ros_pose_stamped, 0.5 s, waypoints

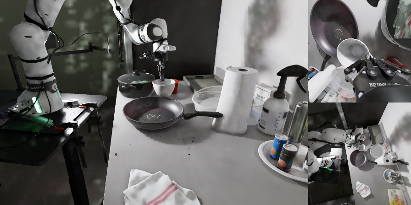R 508 363 132, 9 -22 -97, -29 93 -24, 6. Camera 671 -777 503, -17 90 -41, 98 18 -1
pose: {position: {x: 0.5084, y: 0.3625, z: 0.1315}, orientation: {x: -0.150, y: 0.982, z: -0.116, w: 0.026}}
gripper: {position: 0.0065}

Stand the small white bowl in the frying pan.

pose: {position: {x: 0.4804, y: 0.2235, z: 0.1135}, orientation: {x: -0.160, y: 0.981, z: -0.105, w: 0.016}}
gripper: {position: 0.0002}
